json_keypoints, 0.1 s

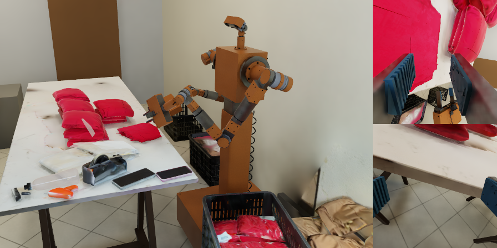R 379 -397 11, 92 -1 -38, 10 -96 27, 88. L 518 -42 110, 37 -77 -53, 23 -47 85, 33. Camera 950 1736 739, -32 -88 -34, -94 35 0
{"right": {"points": [268.3, -395.4, 56.9, 373.6, -344.9, -3.6, 384.8, -448.2, 25.8]}, "left": {"points": [473.7, 49.6, 172.8, 523.9, -55.0, 132.2, 511.8, -29.7, 87.0]}}

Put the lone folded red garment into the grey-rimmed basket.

{"right": {"points": [268.3, -395.3, 56.9, 373.6, -344.8, -3.6, 384.7, -448.1, 25.7]}, "left": {"points": [473.9, 49.5, 165.0, 529.1, -64.9, 142.2, 507.5, -20.1, 61.7]}}
